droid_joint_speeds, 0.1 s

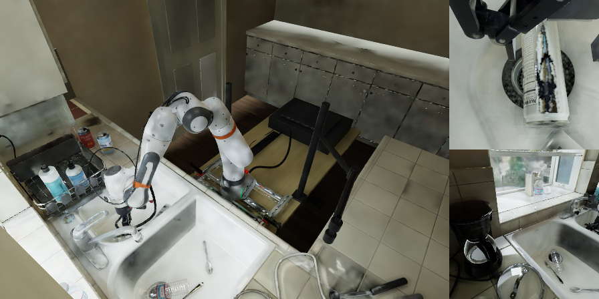R joints -20 22 -2 -127 17 153 -6, 525 -202 -116, 11 10 -99, -51 -85 -14, 82. Camera 741 616 1001, -56 -51 -66, -67 74 0

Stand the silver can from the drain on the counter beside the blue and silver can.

[-0.01, 0.00, 0.01, 0.00, 0.01, 0.00, -0.02, 0.05]
